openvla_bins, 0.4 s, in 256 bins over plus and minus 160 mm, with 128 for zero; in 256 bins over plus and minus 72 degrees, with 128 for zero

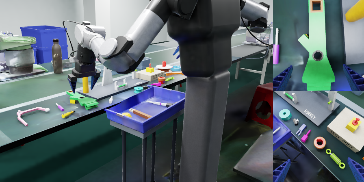R 234 -212 1521, -70 69 21, -4 -33 94, 103. L -257 -8 1224, -23 84 49, 73 -19 66, 95. Camera 473, 1 -94 -33

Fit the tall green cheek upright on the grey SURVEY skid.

128 128 128 128 128 128 255 126 137 133 129 128 128 138
